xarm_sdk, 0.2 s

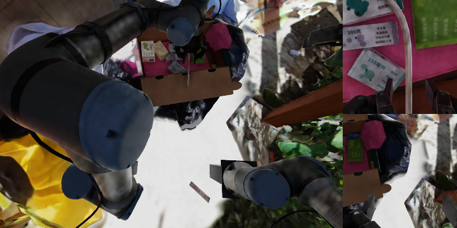R 367 -367 870, 49 1 -87, -1 -100 -2, 88. L 535 -63 547, -10 0 -100, -3 -100 0, 45. Camera 83 -10 1201, 27 3 -96, 4 -100 -2
right.set_servo_cartesian([367.2, -367.4, 870.2, -178.7, -29.4, -1.1])
right.set_gripper_position(849)
left.set_servo_cartesian([534.6, -63.2, 546.8, 180.0, 5.7, -1.8])
left.set_gripper_position(441)

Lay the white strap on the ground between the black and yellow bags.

left.set_servo_cartesian([534.3, -63.4, 540.9, 179.9, 6.2, -1.8])
left.set_gripper_position(61)
